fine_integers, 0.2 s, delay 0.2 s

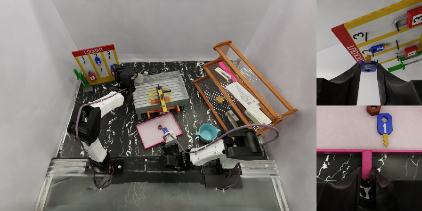R 110 -25 24, 79 34 -51, 40 -92 0, 16. L 483 253 245, 93 33 -19, -26 19 -94, 27. Camera -192 2 962, 51 2 -86, 1 -100 -2
11026,-2472,2413,-25107,-5240,-14400,1603,48278,25322,24458,-13274,12418,-6894,2693

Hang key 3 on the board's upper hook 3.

11031,-2471,2413,-25108,-5238,-14400,0,51607,26683,24589,-12652,12845,-5391,0
